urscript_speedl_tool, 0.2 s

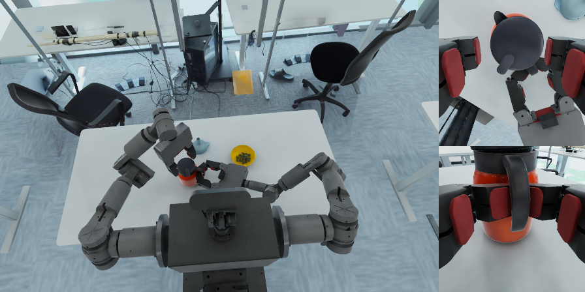R -156 1290 593, -90 26 35, 36 0 93, 1. L -214 1182 591, 4 100 5, 70 -6 71, 106. Camera 1395, -2 86 51, 100 2 0

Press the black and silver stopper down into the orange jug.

speedl(in_tool([0.000, 0.000, 0.000, 0.00, 0.00, 0.00]), a=5) # right
rq_move(255) # right
speedl(in_tool([0.001, -0.127, -0.015, -0.04, 0.02, 0.00]), a=5) # left
rq_move(0) # left
